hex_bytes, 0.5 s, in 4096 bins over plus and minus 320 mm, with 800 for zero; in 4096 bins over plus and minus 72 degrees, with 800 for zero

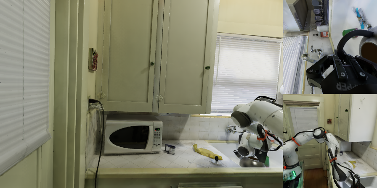R 1033 484 1174, 79 16 59, -18 98 -4, 21. Camera 540, 0 5 100, 100 -6 0

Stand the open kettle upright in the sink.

80A85680A8057FC7FEFFF
